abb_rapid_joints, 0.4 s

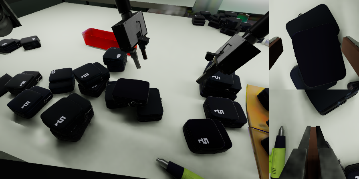R joints 15 61 7 -90 120 81 -3, 495 -190 297, -8 46 -88, 91 -33 -26, 0. L joints -33 92 26 -53 30 -81 -117, 575 29 307, -11 -33 -94, -94 34 -1, 61. Torso joints 474. Base. Head 6 47. Camera 132 8 612, 68 8 -73, 11 -99 0
T_ROB_R: MoveAbsJ [14.9,60.8,7.0,-89.7,119.9,81.5,-2.8], vmax, fine, tool0;
T_ROB_R: g_MoveTo 0.0;
T_ROB_L: MoveAbsJ [-32.7,92.4,26.2,-53.1,30.1,-80.9,-116.6], vmax, fine, tool0;
T_ROB_L: g_MoveTo 61.2;
Set_torso [473.9];
Set_base [0.0,0.0,0.0];
Set_head [6.0,47.0];

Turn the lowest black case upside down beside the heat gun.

T_ROB_L: g_MoveTo 60.9;
Set_base [-7.1,-1.5,-2.2];
